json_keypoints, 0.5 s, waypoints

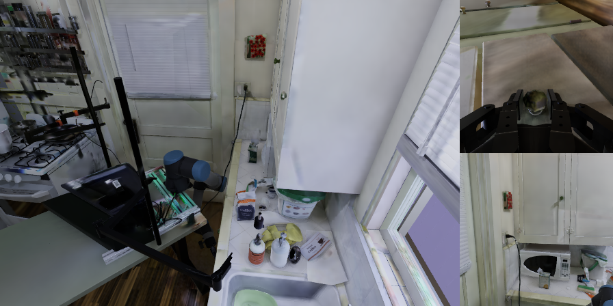R 54 -323 -468, -23 -94 -26, 21 21 -95, 29. Camera -435 -1085 1055, 50 64 -58, 79 -62 0
{"arm": {"points": [82.0, -210.4, -437.5, 49.0, -328.2, -444.9, 59.5, -317.8, -491.9]}}

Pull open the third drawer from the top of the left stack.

{"arm": {"points": [72.3, -192.4, -429.8, 29.3, -300.7, -460.1, 34.4, -295.7, -478.8]}}
